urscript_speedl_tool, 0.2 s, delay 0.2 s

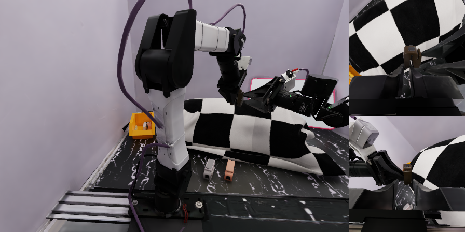R 284 166 604, -64 -10 76, 49 71 50, 44. L 225 174 622, 43 72 54, 77 3 -64, 13. Camera 406, 0 37 93, 100 -1 0

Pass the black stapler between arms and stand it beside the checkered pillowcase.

speedl(in_tool([0.000, 0.002, -0.001, 0.00, 0.00, 0.00]), a=5) # right
rq_move(126) # right
speedl(in_tool([0.001, 0.019, -0.001, -0.04, 0.00, 0.04]), a=5) # left
rq_move(255) # left
